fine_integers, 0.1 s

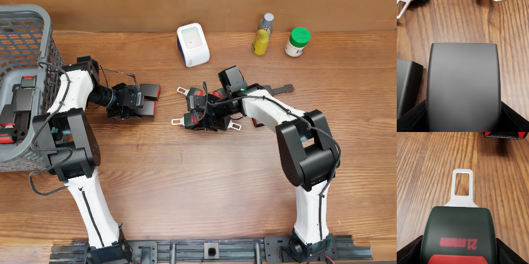R 393 32 40, -2 74 -67, 100 6 3, 51. L 435 211 48, 2 -67 -74, -99 9 -11, 49. Camera 35 46 888, 35 -3 -94, -4 -100 1
39281,3240,3960,-16641,-17875,-7741,5084,43523,21122,4846,16901,-19387,7672,4860

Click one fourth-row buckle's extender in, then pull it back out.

39789,4004,3323,-16129,-17750,-7880,2982,43793,20552,4253,16757,-18920,7884,2970
